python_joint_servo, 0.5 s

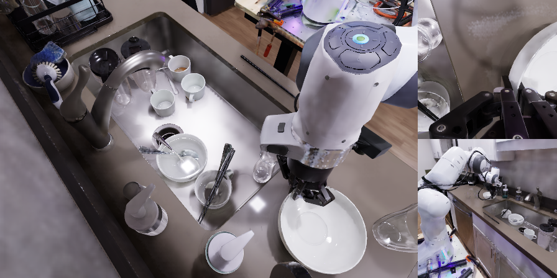R joints 17 49 13 -77 -1 134 40, 682 376 46, 6 22 -97, 22 95 22, 8. Camera 903 339 536, -31 -34 -89, -74 67 0
arm.servo_j([0.296, 0.854, 0.225, -1.346, -0.016, 2.339, 0.693])
arm.gripper.move(0.008)

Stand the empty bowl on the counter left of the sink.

arm.servo_j([0.295, 0.853, 0.225, -1.346, -0.016, 2.333, 0.693])
arm.gripper.move(0.034)
